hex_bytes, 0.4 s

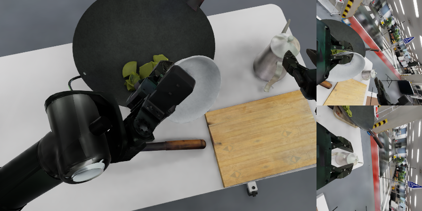R 371 768 425, -6 50 87, 100 0 7, 47. L 32 666 329, 32 52 79, 76 35 -55, 7. Camera 998, 0 94 34, 100 0 0

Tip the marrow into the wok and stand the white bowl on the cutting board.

8008008008008008007E56D2AA68A06A477256BFFF
